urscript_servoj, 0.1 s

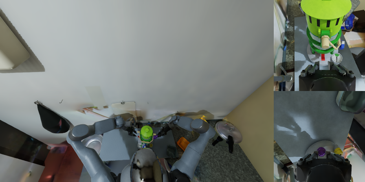R joints -123 -51 42 84 -95 -13 59, 403 -211 128, -20 65 -73, -94 9 33, 22. L joints -60 -53 108 -103 -67 10 41, 404 29 190, -10 -52 -85, -98 19 0, 28. Camera -41 38 1313, 70 -3 -72, -5 -100 -1
servoj([-2.1484, -0.8814, 0.7398, 1.4748, -1.6506, -0.2273, 1.0263]) # right
rq_move(201) # right
servoj([-1.0419, -0.9211, 1.8894, -1.8061, -1.1732, 0.1830, 0.7084]) # left
rq_move(187) # left

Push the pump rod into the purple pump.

servoj([-2.1594, -0.8902, 0.7468, 1.4812, -1.6464, -0.2247, 1.0079]) # right
rq_move(236) # right
rq_move(186) # left
